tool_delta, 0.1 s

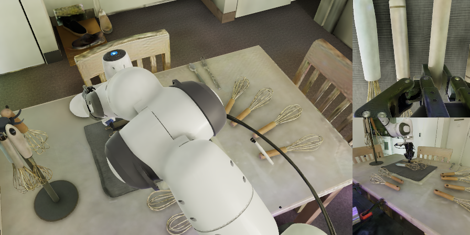R -150 918 707, 8 100 0, -35 3 94, 18. Camera 958, 0 77 63, 100 0 0

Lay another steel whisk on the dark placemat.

R507509517497499498482
